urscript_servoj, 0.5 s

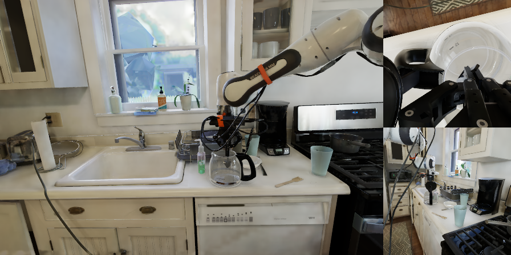R joints -5 31 23 -91 -13 119 67, 661 161 143, -3 1 -100, 71 71 -2, 6. Camera 49 677 453, 85 -47 -23, -49 -87 -4
servoj([-0.0959, 0.5432, 0.4012, -1.5967, -0.2315, 2.0720, 1.1691])
rq_move(237)

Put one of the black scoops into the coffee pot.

servoj([-0.0824, 0.5887, 0.3799, -1.5830, -0.2627, 2.1336, 1.1785])
rq_move(255)
